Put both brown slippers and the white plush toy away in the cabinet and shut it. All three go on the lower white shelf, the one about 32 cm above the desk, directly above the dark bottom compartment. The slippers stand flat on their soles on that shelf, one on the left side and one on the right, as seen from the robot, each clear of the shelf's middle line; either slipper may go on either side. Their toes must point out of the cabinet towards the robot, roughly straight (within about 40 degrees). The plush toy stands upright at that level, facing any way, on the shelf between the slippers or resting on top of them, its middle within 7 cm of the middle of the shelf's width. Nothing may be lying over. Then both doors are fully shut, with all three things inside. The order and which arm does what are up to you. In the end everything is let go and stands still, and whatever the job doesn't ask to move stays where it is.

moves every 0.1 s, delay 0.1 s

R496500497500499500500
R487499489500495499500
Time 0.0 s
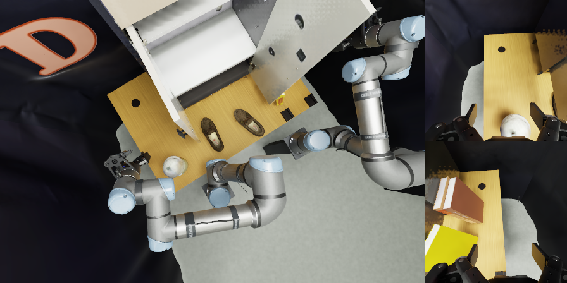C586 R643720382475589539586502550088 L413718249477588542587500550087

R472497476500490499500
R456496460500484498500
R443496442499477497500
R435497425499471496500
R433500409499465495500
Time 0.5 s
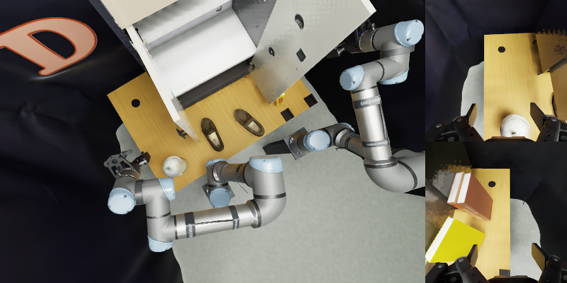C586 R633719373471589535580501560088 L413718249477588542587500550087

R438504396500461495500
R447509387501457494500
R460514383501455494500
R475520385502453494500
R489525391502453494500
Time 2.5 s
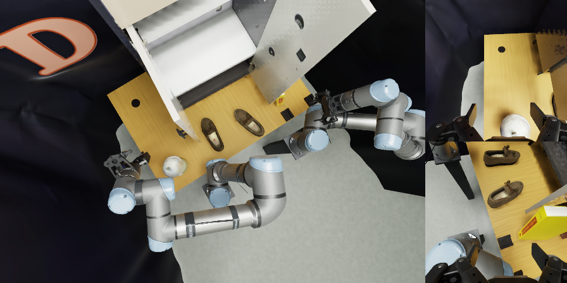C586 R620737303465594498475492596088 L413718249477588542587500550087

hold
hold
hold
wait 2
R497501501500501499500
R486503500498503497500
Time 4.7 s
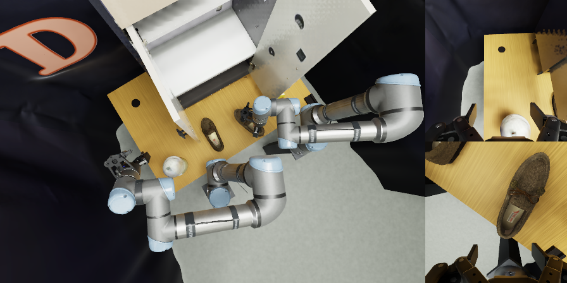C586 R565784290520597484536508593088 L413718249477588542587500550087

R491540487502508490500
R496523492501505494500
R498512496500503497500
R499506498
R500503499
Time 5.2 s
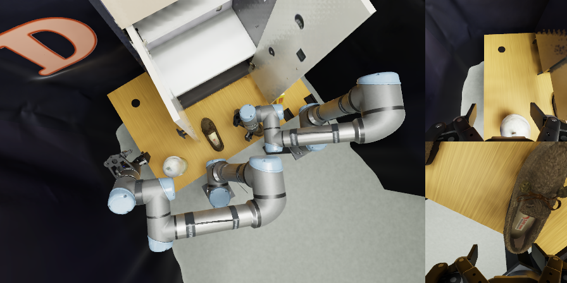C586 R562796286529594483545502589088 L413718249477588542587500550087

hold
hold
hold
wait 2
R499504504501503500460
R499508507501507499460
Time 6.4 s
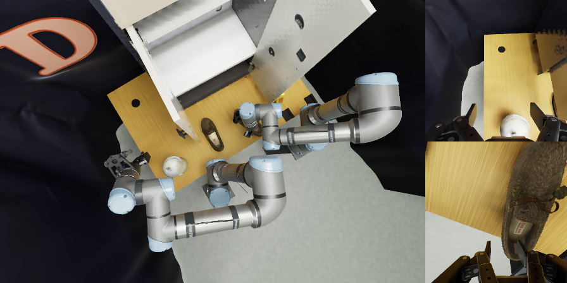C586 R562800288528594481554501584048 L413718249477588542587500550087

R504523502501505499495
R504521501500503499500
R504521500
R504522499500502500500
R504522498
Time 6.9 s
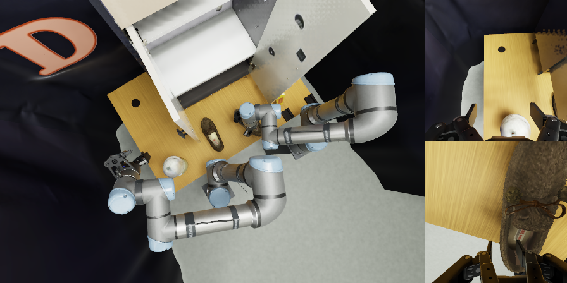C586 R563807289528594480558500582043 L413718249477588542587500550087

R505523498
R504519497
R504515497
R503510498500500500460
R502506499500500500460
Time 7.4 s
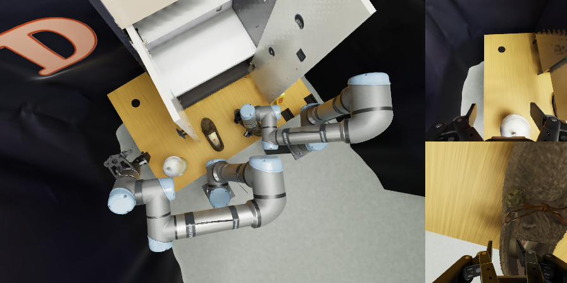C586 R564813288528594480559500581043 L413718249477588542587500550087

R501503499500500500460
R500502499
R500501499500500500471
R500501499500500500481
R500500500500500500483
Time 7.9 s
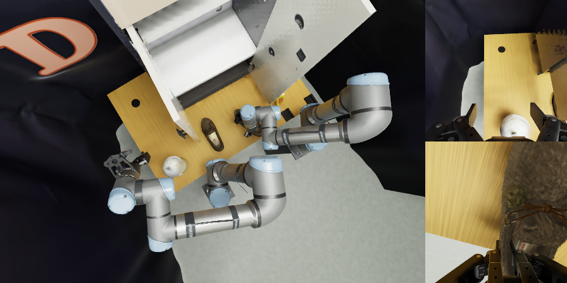C586 R565814288528594480559500581018 L413718249477588542587500550087

R500500500500500500484
R500500500500500500485
R500500500500500500485
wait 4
R497478502
R494456504
R494457504
R494464504
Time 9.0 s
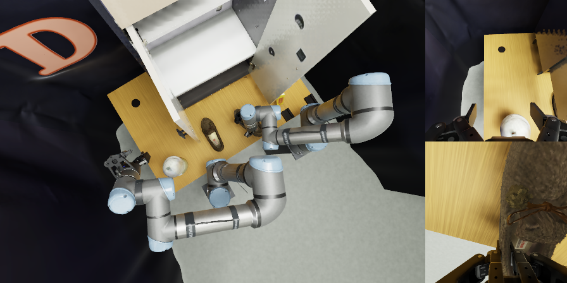C586 R564810288528594480559500581015 L413718249477588542587500550087

R497477503
R498488502
R499493501
R499496501
R499498501
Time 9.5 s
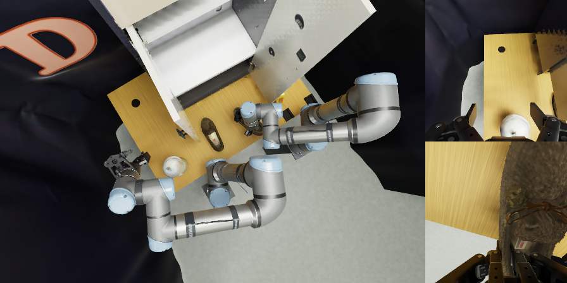C586 R564803289528594480559500581015 L413718249477588542587500550087

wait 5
R499500500
R495498501501503500490
R490494502502507500490
R482488505503513501490
R474483507504518501490
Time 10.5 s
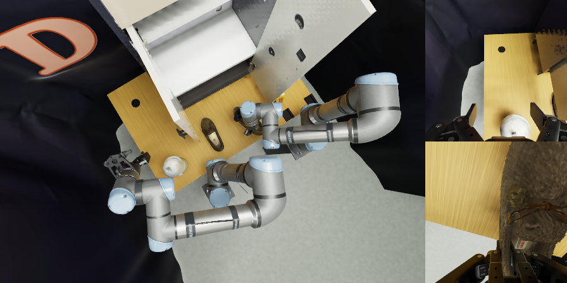C586 R562802289527594480560500580015 L413718249477588542587500550087

R467477510505524502490
R461472513506529502490
R456466515507534503490
R451461518507538503490
R448456522507542503490
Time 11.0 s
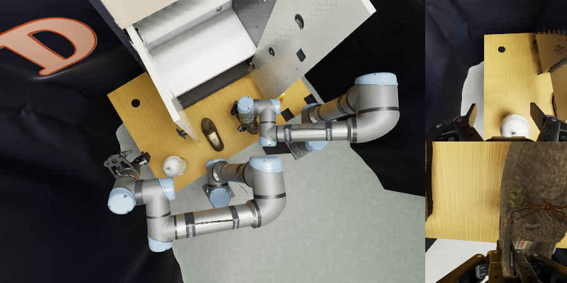C586 R553796292521596479576498565015 L413718249477588542587500550087

R445451525506545504490
R444447528505548504490
R443443530504550504490
R444440533503551504490
R446437535502553504490
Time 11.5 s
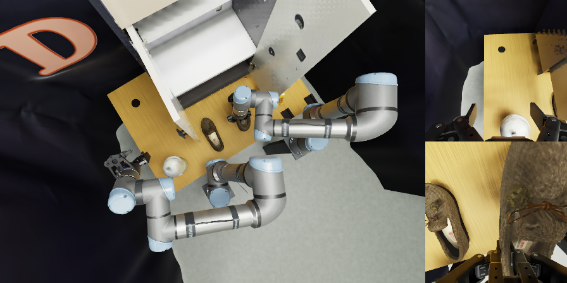C586 R535781300506598479598498519015 L413718249477588542587500550087

R448435536501553505490
R451434538500553505490
R454434538498552505490
R458434538497551505490
R462435538496549505490
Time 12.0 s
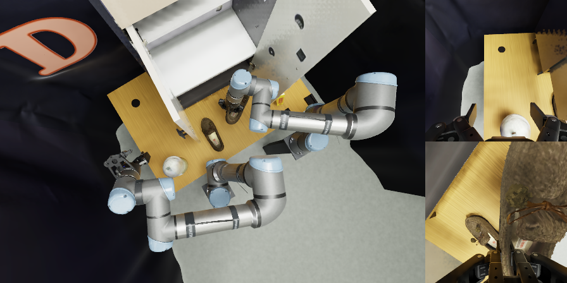C586 R520762311490598482593503465015 L413718249477588542587500550087

R466437537495547506490
R470440535495544506490
R474444533494541505490
R478449530494537505490
R482454527494532504490
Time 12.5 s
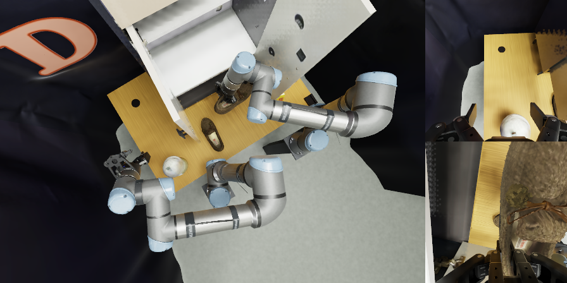C586 R509743322476596486566505425015 L413718249477588542587500550087

R486461523495527504490
R490469518496521503490
R493478513497515502490
R496486508498510502490
R498492504499506501490
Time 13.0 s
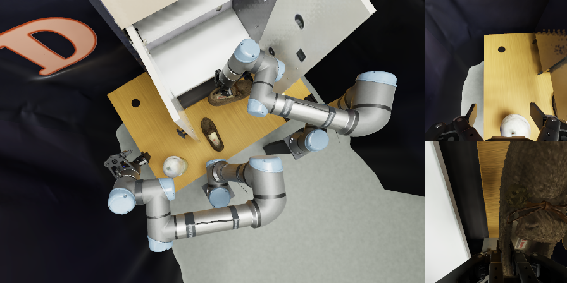C586 R505732328469594488544504410015 L413718249477588542587500550087

R499496502499503500490
R499497501
R499498501
hold
hold
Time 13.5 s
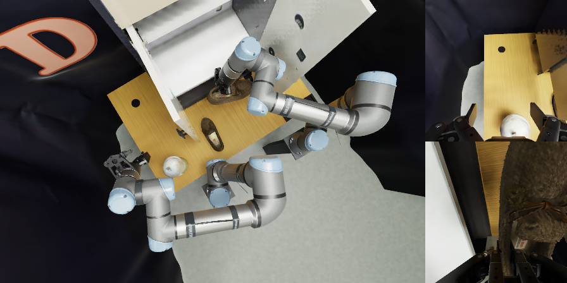C586 R505730329468594489540503409015 L413718249477588542587500550087

hold
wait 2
R499500501500501501490
R494498507501505501490
R487495516502511502490
R478492528502518503490
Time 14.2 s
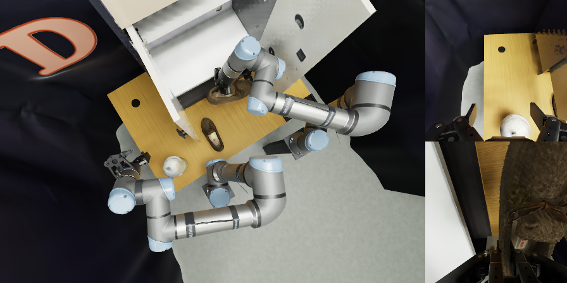C586 R504730330468594489539503408015 L413718249477588542587500550087

R469487540503526505490
R462483551503533506490
R456480560502539509490
R452477568502544511490
R451474573501547514490
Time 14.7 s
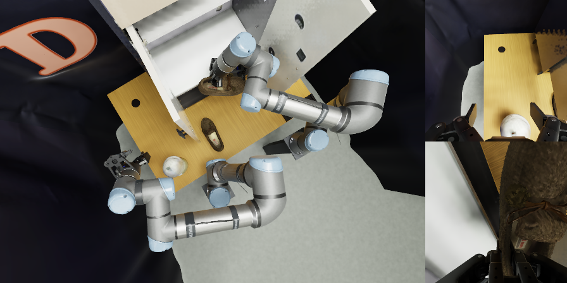C586 R495727342462592502512507401015 L413718249477588542587500550087

R451472577500549516490
R452470579499550518490
R455469578498550520490
R459469576498548521490
R464470571498545522490
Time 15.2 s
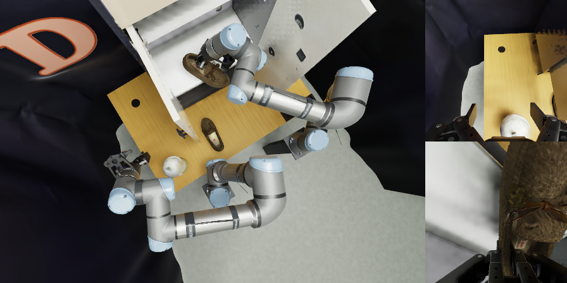C586 R480719364454585524461504408015 L413718249477588542587500550087

R470472564497541521490
R476476556498535520490
R481480545498528517490
R487485533498521513490
R492490521499513508490
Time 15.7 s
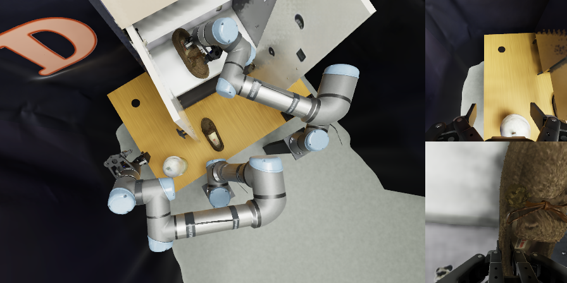C586 R472712382450577540430492429015 L413718249477588542587500550087

R495494513499508505490
R498497507500504503490
R499498504
R499499502
hold
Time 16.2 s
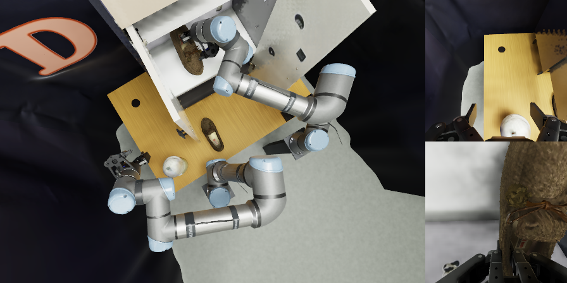C586 R470709387450574545423486438014 L413718249477588542587500550087

hold
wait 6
R500505500
R499511501
R499517502
R498520503
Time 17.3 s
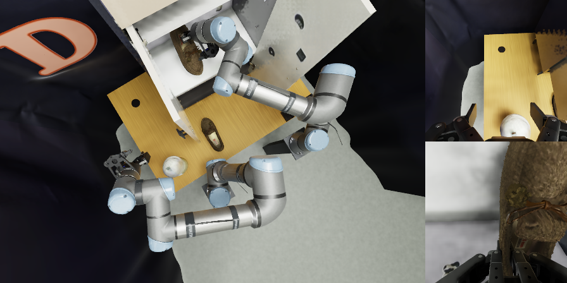C586 R470710387450573546423486438014 L413718249477588542587500550087

R498520503499501500490
R497520505
R496520507499502501490
R496520509498502502490
R495520510498503502490
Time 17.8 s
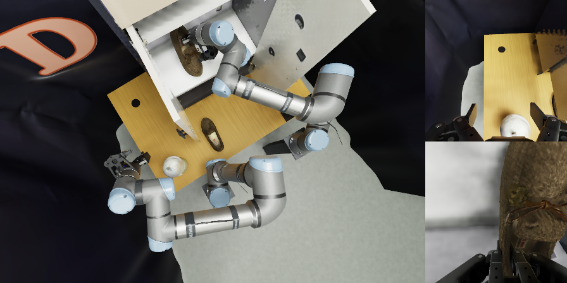C586 R469716388450574546423485438014 L413718249477588542587500550087

R495519510498503502490
R495520510499503502490
R495521510499503502490
R495522509499503502490
R496522509499503502490
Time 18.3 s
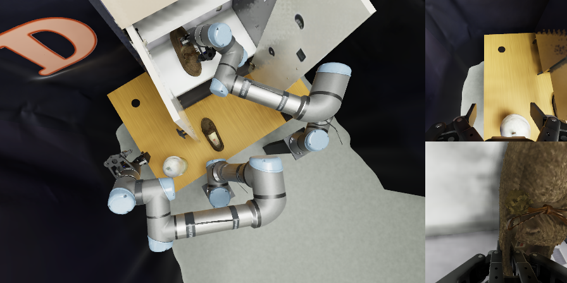C586 R467722391450573546421483441014 L413718249477588542587500550087

R497518507499503501490
R498515505
R499512504
R500508502499501500528
R500506502500500500528
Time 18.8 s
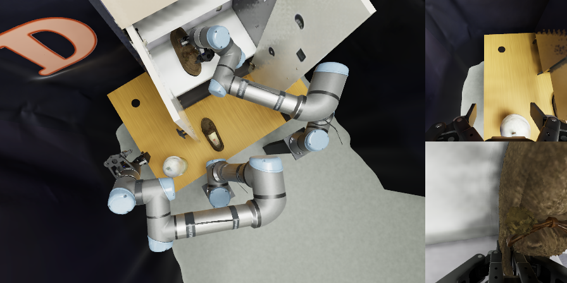C586 R466727393450573546420481443015 L413718249477588542587500550087

R500504501500500500528
R500502501500500500528
R500501501500500500520
R500501501500500500505
R500500500
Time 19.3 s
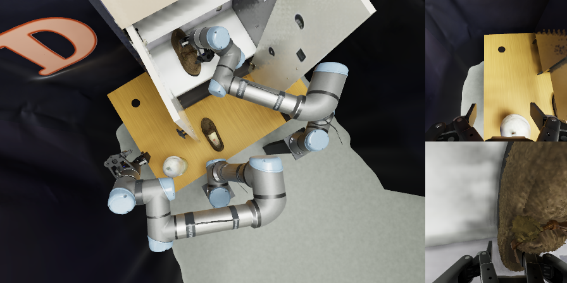C586 R466728393450573546420481443042 L413718249477588542587500550087

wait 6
R504484497
R507468494
R513455488
R519444483
R516455485
R512468488
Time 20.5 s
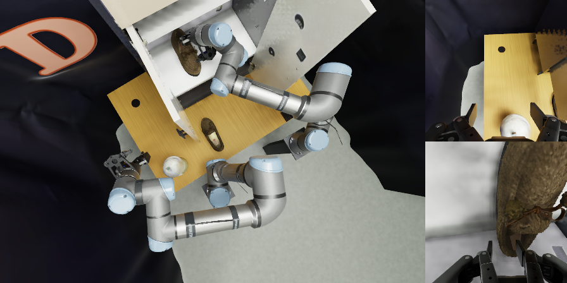C586 R469720391450573546420481443042 L413718249477588542587500550087

R508481493
R504489496
R502494498
R501496499
R500497500
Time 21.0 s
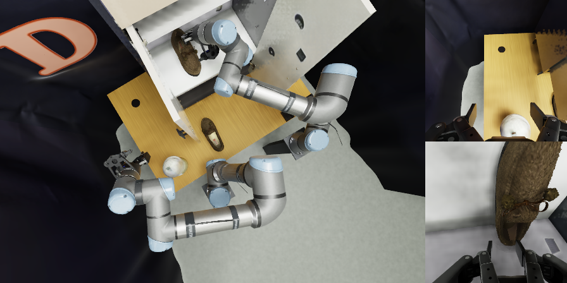C586 R471714389450573546420481443042 L413718249477588542587500550087

R500498500
hold
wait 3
R502500496
R506497485498499498500
R515494467496498496500
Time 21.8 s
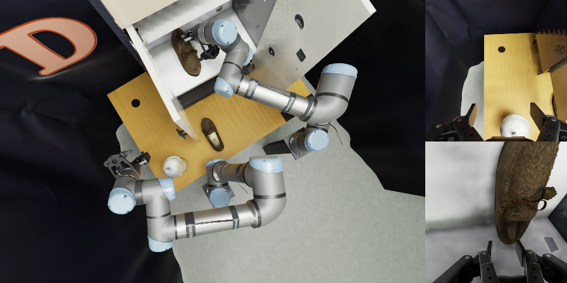C586 R471713388450573546420481443042 L413718249477588542587500550087

R527492446493497493500
R541489424490495490500
R558488405488494487500
R576489390487494485500
R565492412490495487500
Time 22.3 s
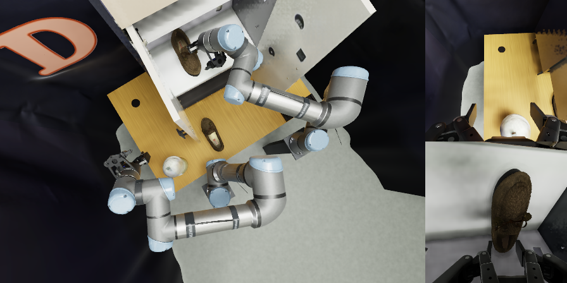C586 R480710371454580539421483442042 L413718249477588542587500550087

R580495406489495486500
R597498402489495483500
R581500422491496486500
R601503416490496483500
R619508415490495481500
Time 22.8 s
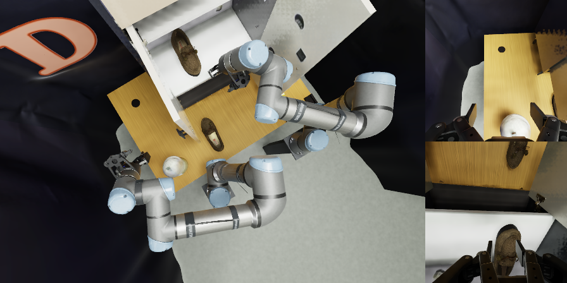C586 R505707342465590527422488439042 L413718249477588542587500550087

R599508433492496484500
R617513431492496482500
R631518434493496480500
R607516449494497484500
R621521452495497482500
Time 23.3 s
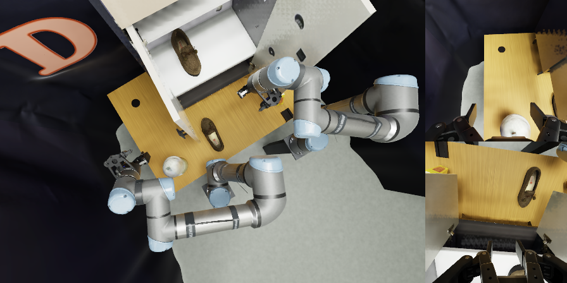C586 R538709320481597518423496437042 L413718249477588542587500550087

R629525458495497481500
R603521469497498484500
R611525473497498483500
R611527479498498483500
R612529483499498483500
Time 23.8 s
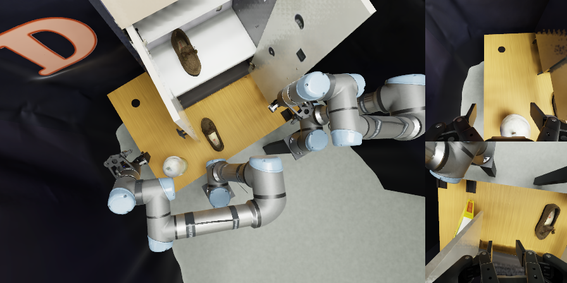C586 R572715308498599513425507434042 L413718249477588542587500550087

R606529488500499484500
R590526493500499486500
R567520497500499489500
R543514499500499493500
R525508500500500496500
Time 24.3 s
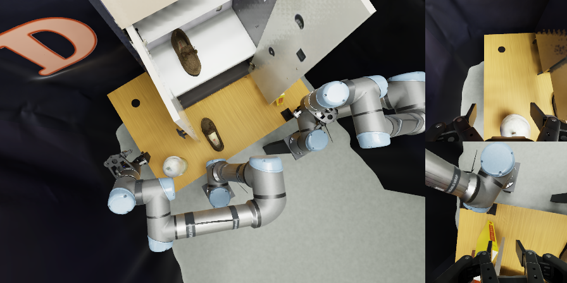C586 R601723304512598512428517433042 L413718249477588542587500550087

R513505500
R507503500
R503502500
R502502500
hold
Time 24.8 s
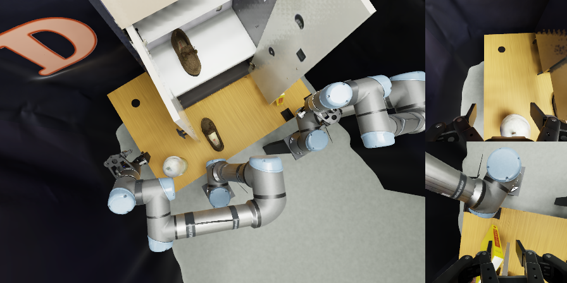C586 R606724304514598512428519433042 L413718249477588542587500550087

hold
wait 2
R499501502
R499504509
R499509520500500502500
R501515535500500503500
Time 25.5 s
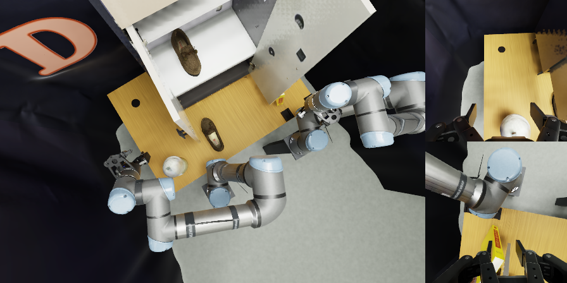C586 R606725305515598512428519433042 L413718249477588542587500550087

R506520549501501505500
R514525562502501505500
R525528572503502505500
R537529578505502504500
R549529579506502503500
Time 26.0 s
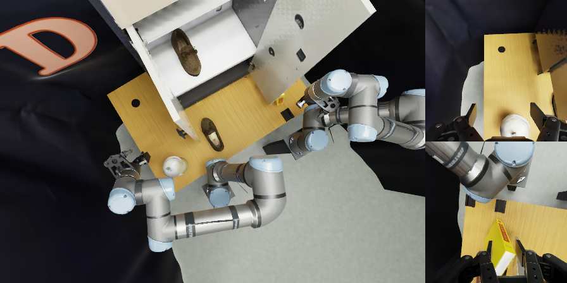C586 R609731320511599513427517434042 L413718249477588542587500550087

R558528575507502502500
R562525566507502500500
R559521554506502499500
R547515539505502499500
R532510525503502499500
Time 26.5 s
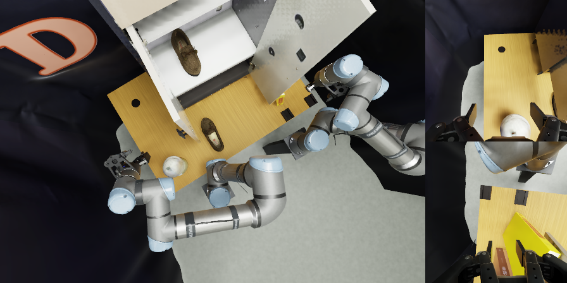C586 R623739339509598518425519437042 L413718249477588542587500550087

R519505514
R510503507
R505501504
R502500502
hold
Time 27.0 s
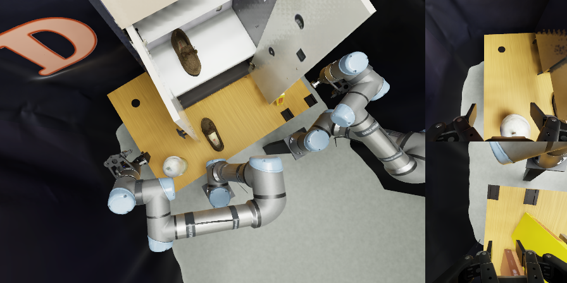C586 R631741345510597520424521439042 L413718249477588542587500550087

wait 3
R497501500500499501500
R490505499498497504500
R479511499495495508500
R466517498492492513500
R453521499490489519500
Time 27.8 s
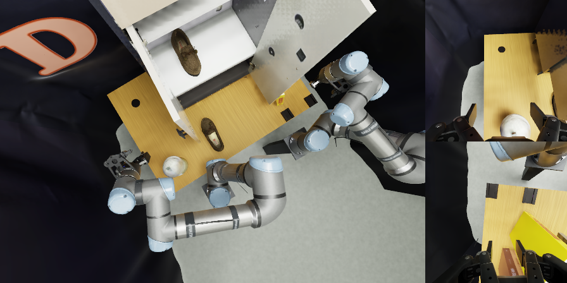C586 R629742345507598519425518437042 L413718249477588542587500550087

R441523501490485525500
R431521504491481531500
R426517508494477536500
R424510511498474540500
R426501514502472543500
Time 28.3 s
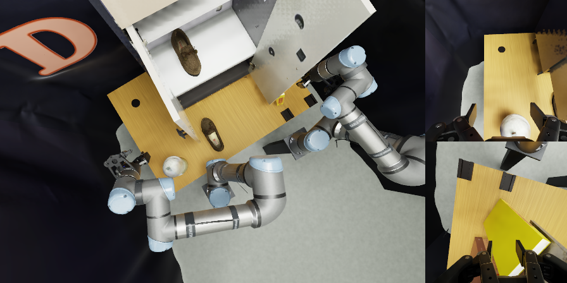C586 R611748346478597508435492425042 L413718249477588542587500550087

R433492516508471545500
R442483516513471545500
R453476515518471544500
R465471512522473542500
R476468508524475539500
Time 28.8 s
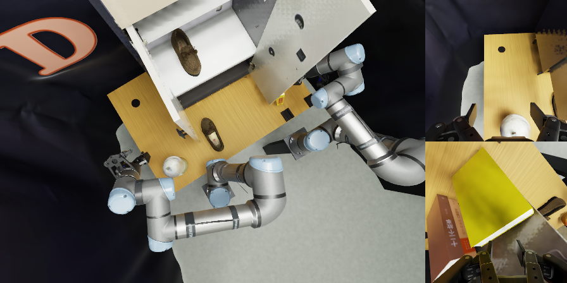C586 R591746351436577502468476408042 L413718249477588542587500550087

R485468503525478535500
R493470500523482530500
R498474497520486524500
R500481496515490518500
R501488497510494511500
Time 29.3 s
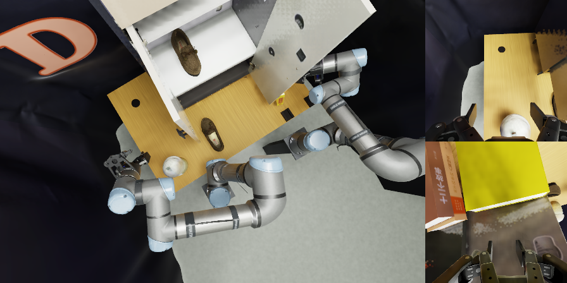C586 R586737352413549501495493400042 L413718249477588542587500550087

R501493497506496507500
R501496498503498503500
R500498499
hold
hold
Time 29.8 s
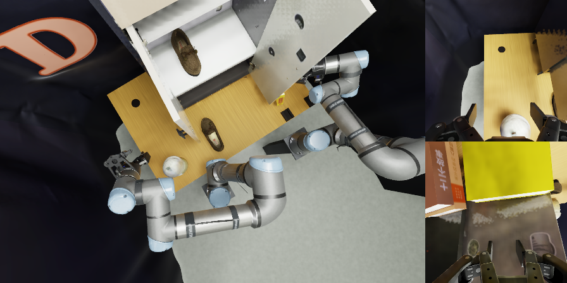C586 R587735352410543500500500400042 L413718249477588542587500550087

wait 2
L504502499499501500500
L517508497494504501500
L536517493488509501500
L558528487480516502500
L579538479473522503500
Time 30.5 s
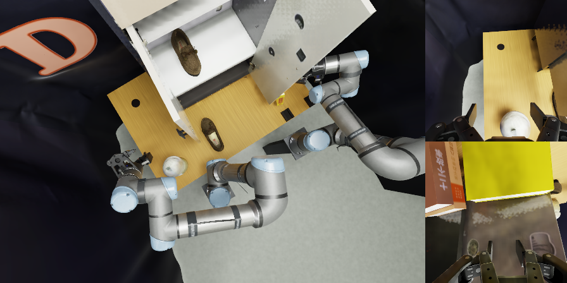C586 R586735352410543500500500400042 L416720248477589539588502547087

L595546468466528503500
L607552455461533504500
L584541461468527503500
L586542451465530502500
L585542442463532502500
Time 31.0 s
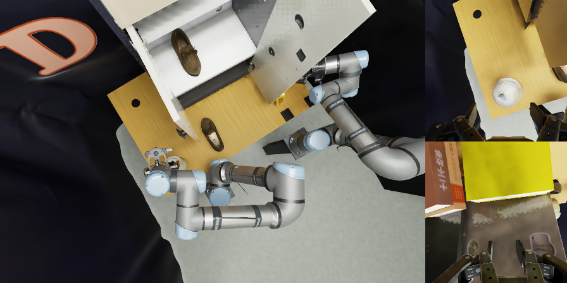C586 R586735352410543500500500400042 L443733239481597513597516518087

L587544430458536501500
L585544422456538501500
L576540419455538500500
L564535421458536500500
L550528429462532499500
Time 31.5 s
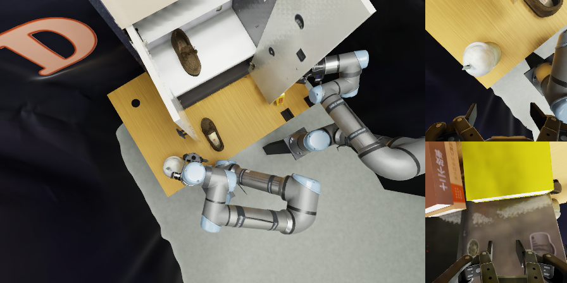C586 R586735352410543500500500400042 L468746219478595479595516475087

L537521441468526499500
L524515457476519499500
L515509472485512499500
L508505484491507500500
L504503492496503500500
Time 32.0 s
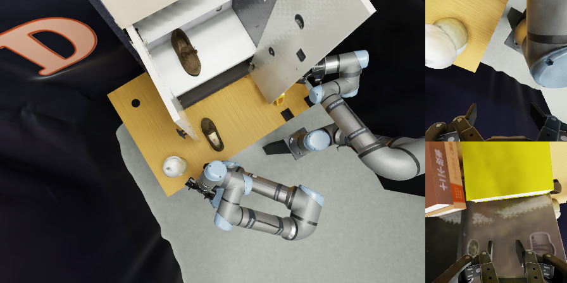C586 R586735352410543500500500400042 L479752202470585457586504448087

L502501496
L501501498
hold
hold
hold
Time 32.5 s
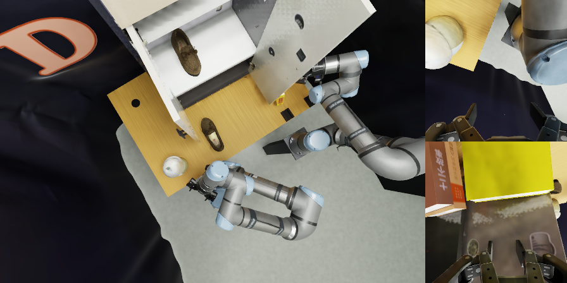C586 R586735352410543500500500400042 L480752201470584456585502447087

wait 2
L499502504500503499500
L497507516502509497500
L495516534505519494500
L496526557509530490500
L501536581513543487500
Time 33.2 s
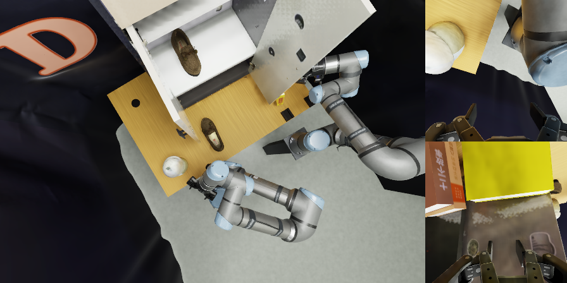C586 R586735352410543500500500400042 L479754204468586459581502441087

L514543603516555483500
L533549621518566480500
L533538597514554484500
L555539603515560483500
L580539604516567482500
